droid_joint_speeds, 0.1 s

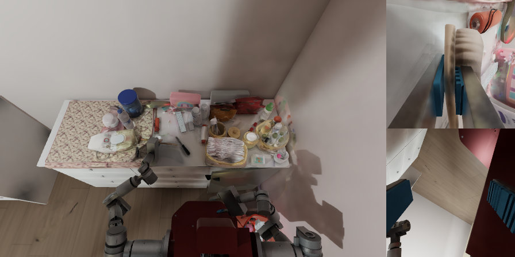R joints 120 -95 52 120 53 -106 -57, 200 -47 -7, -9 68 -72, -77 -51 -38, 74. L joints -119 -65 141 -116 -1 80 -142, 569 304 37, 76 -7 -64, 64 -6 76, 8. Camera 76 50 1128, 48 3 -88, 1 -100 -2

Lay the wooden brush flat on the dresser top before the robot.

[0.00, 0.00, 0.00, 0.00, 0.00, 0.00, 0.00, 0.00, 0.12, 0.00, 0.00, 0.10, 0.10, -0.18, -0.01, 1.00]
